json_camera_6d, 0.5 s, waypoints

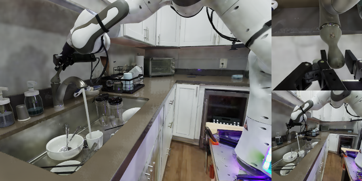R -403 -119 748, -65 61 44, -41 20 -89, 35. Camera 278, 0 -97 -23
{"arm": {"position": [-0.403, -0.119, 0.748], "rotation": [0.635, 0.764, -0.119, -0.410, 0.203, -0.889], "gripper": 0.035}}

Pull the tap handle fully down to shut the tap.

{"arm": {"position": [-0.404, -0.119, 0.748], "rotation": [0.633, 0.765, -0.122, -0.410, 0.198, -0.890], "gripper": 0.000}}
